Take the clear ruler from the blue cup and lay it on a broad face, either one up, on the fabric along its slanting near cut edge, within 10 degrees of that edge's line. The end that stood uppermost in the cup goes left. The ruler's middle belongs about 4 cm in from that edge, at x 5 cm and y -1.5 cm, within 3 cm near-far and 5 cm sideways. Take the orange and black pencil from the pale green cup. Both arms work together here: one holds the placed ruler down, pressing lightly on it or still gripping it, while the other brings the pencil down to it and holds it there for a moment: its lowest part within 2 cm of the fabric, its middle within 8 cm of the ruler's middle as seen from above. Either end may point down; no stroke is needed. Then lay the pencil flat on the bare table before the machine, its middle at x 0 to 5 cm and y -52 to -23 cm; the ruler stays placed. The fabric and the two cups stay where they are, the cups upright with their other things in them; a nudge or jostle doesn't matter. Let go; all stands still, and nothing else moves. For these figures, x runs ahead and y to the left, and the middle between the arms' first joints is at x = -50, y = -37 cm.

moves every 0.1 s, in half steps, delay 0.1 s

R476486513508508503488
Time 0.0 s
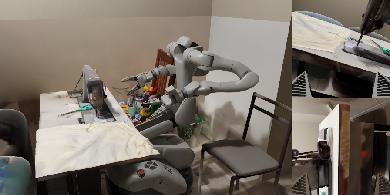C520 R455657735412535467532594514119e614626757 L498654616410532469460470587119e658606630

R454472528516514504488
R438454535517518506493e460558509
R456462522511512506500e472544535
R458460516510510508488
R450462524514512507488
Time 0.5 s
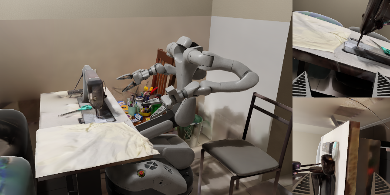C520 R445652742409536482532592522100e607635758 L498654616410532469460470587119e658606630

R438450530514516507493e427574512
R457462518508510507500e446556531
R456460516507508509487
R450466526512512507487
R440454529512516509494
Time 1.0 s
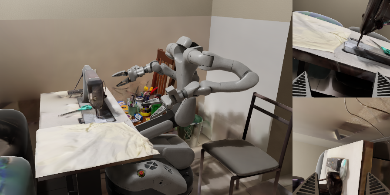C520 R434644750406533497531591529078e593648758 L498654616410532469460470587119e658606630

R460466515508510507500e440538490
R448458526507510509488e426540487
R430446546511516510488
R415428556509518516480
R415424556504518518488
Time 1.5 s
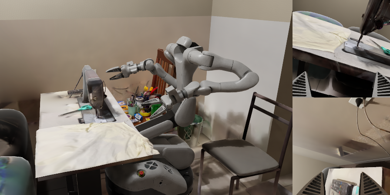C520 R419633759404526511528590533059e573658753 L498654616410532469460470587119e658606630

R421426563499516521480
R424424566492512521488
R430424568485510522494e410508473
R435422567482510525500e414502473
R445428567478508526500
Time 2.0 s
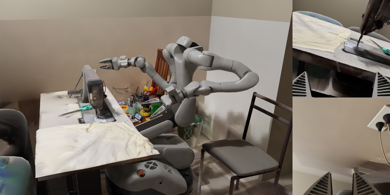C520 R403617775403511521516595525038e552662748 L498654616410532469460470587119e658606630

R452428572474508524500
R464430574471510526500
R473430573469510527500
R488438572468512524500e448492491
R497438571466514522500e452490493
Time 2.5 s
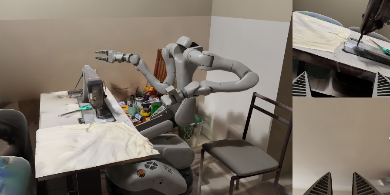C520 R394600795404495529495600499038e535660743 L498654616410532469460470587119e658606630

R514442571468516522500
R528446568469518521500
R540456560470518519500
R546460553472520517500e480490484
R537472537481514512500e489498502
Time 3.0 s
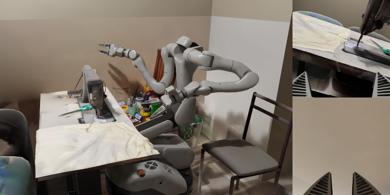C520 R401588811412490545476594475038e527657738 L498654616410532469460470587119e658606630

R544474537483514511500
R553472541481518512500
R548478533481516512500
R551480530481516512500e486494493
R558480532479518511500e484494496
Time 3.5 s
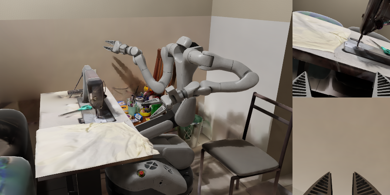C520 R411584819419490557466588467038e525655733 L498654616410532469460470587119e658606630

R557480532483518511500
R558480528482518513500
R564486528479520516500
R555490525482516515500e487488484
R555492525482516515500e486490491
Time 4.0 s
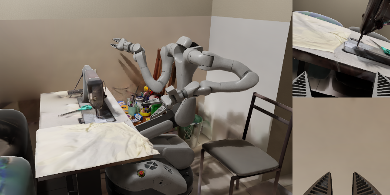C520 R427580827431493572450577460038e521651728 L498654616410532469460470587119e658606630

R565488526481520516500
R553490519484516515500
R553496519483516517500e488488485
R566496522482518519500e486486486
R551496517488514515500
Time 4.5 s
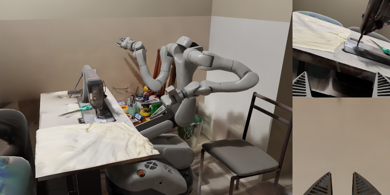C520 R442579832444496583434563459038e518648724 L498654616410532469460470587119e658606630

R551500517485516518500
R563504521482520521500
R546504515486514516500e481486493
R546508515484512515500e481488495
R559510520482516519500
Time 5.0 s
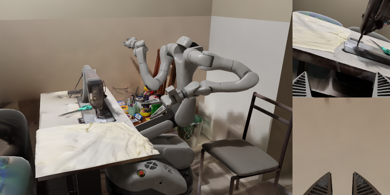C520 R455580837456500590421549462038e515644721 L498654616410532469460470587119e658606630

R548506515485514518500
R549512516485514518500
R561516520482516519500
R553516518484514515500
R553520519484514515500
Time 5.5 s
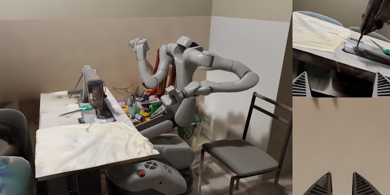C520 R467582841466506594412533466038e510640718 L498654616410532469460470587119e658606630

R561526525480518518500
R557524523481516516500
R554526520482514515500
R557532523481514516500
R552530521482514515500
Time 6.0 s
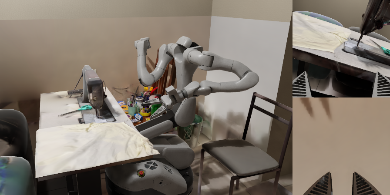C520 R482589847479517596404516476038e503631715 L498654616410532469460470587119e658606630

R553534519481514516500
R553540519479514518500
R547536517479514516500
R543538516479514516500
R547546517477514517500
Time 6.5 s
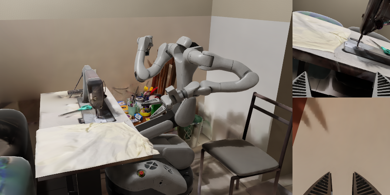C520 R495599852488532594401501487038e493619714 L498654616410532469460470587119e658606630

R538538512482512515500
R533540508481512516500
R536554507477514517500
R526542505482510515500
R517544500481510516500e475432504
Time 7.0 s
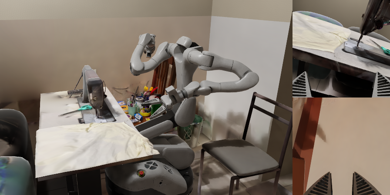C520 R504611854493547588401488499038e483604716 L498654616410532469460470587119e658606630

R517560495476512519500e474420507
R511548493482510515500
R506548489482510515500
R508564484477512517500e481436516
R501554485479510516500e485434512
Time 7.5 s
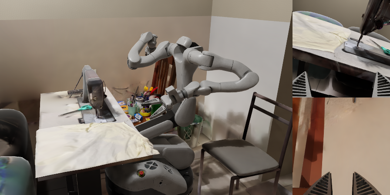C520 R507626852495562578403477512038e478591719 L498654616410532469460470587119e658606630

R496552482481508516500
R495562479479510516500
R493560478479510516500
R489558477479508516500e490438522
R486560474479508516500e494428523
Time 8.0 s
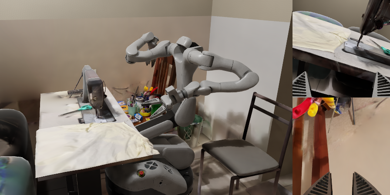C520 R506641847492574567408469524038e474580725 L498654616410532469460470587119e658606630

R488558474479508516500
R491534484488506510500
R491524490491504507500
R490530486491504507500e501454515
R490530488490504509500e503446516
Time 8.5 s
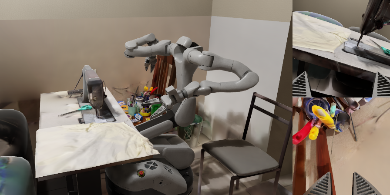C520 R505652843489581558412465533038e472570730 L498654616410532469460470587119e658606630

R492522486491502507500
R493518491493502506500
R493514495494502504500
R495512496e505466510
R493510495497502503500e508462507
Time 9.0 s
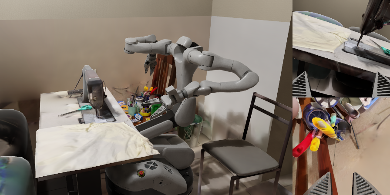C520 R504657840487584553414463536038e472563733 L498654616410532469460470587119e658606630

R496508494
R495508496497500503500
R498510495497502503500e501478515
R499506497
R499502497
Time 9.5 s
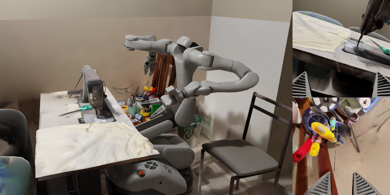C520 R503659839486585552416463538038e473561733 L498654616410532469460470587119e658606630

hold
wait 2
R505524504506510496500
R509546510512518490500
R517560506510516485500e523640410
R518562509510514485500e533566427
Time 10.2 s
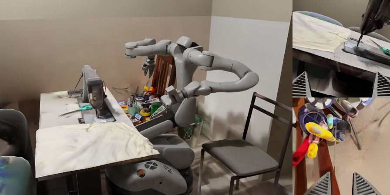C520 R503665841493582557418462544038e473573727 L498654616410532469460470587119e658606630

R510558512506510489500e520520465
R501548513504506495500e502504494
R491534512
R490516509
R495512509e490476522
